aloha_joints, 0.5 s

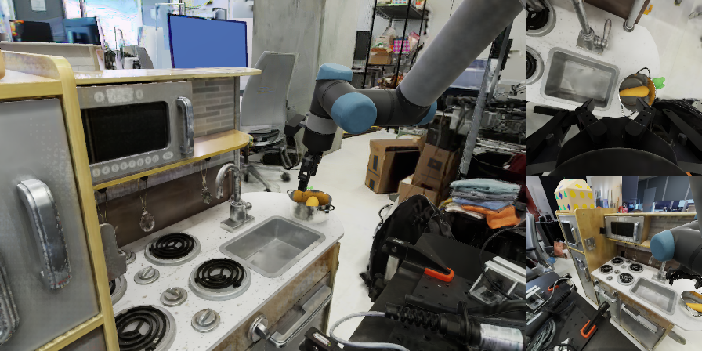R joints -217 -44 92 -150 -86 -55, 663 -313 149, 21 -7 -98, 31 -94 14, 84. Camera 223 390 473, 60 -71 -36, -75 -66 4
[-3.789, -0.768, 1.603, -2.618, -1.507, -0.967, 0.99]

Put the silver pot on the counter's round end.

[-3.784, -0.778, 1.608, -2.612, -1.508, -0.963, 1.00]
